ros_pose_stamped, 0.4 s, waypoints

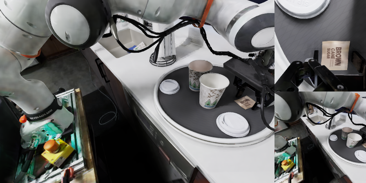R 705 -349 30, 0 0 -100, 13 99 0, 64. Camera 253 -518 447, 21 72 -67, 90 -41 -15
pose: {position: {x: 0.7047, y: -0.3489, z: 0.0299}, orientation: {x: 0.066, y: 0.998, z: 0.001, w: 0.001}}
gripper: {position: 0.0643}

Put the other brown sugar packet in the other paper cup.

pose: {position: {x: 0.7033, y: -0.3473, z: 0.0292}, orientation: {x: 0.064, y: 0.998, z: -0.001, w: -0.001}}
gripper: {position: 0.0647}
